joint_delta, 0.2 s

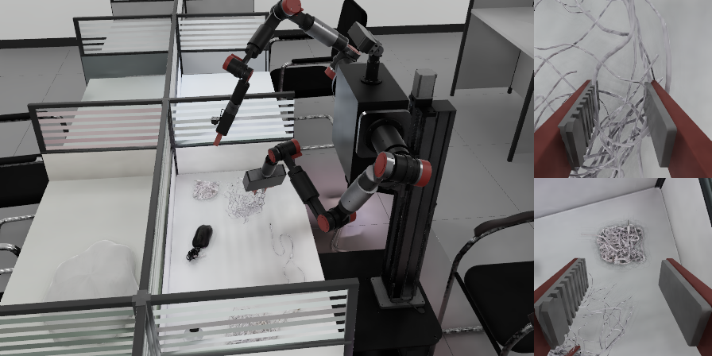R joints 34 94 -49 -76 116 52 79, 495 -216 246, 40 -10 -91, -26 -97 -1, 46. L joints -107 -114 149 -90 -9 88 11, 355 -88 87, 13 -51 -85, -97 -24 0, 28. Camera 500 1558 1275, -9 -82 -56, -99 11 0

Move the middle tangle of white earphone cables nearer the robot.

R500500500500500500500501 L470471505565430483588489
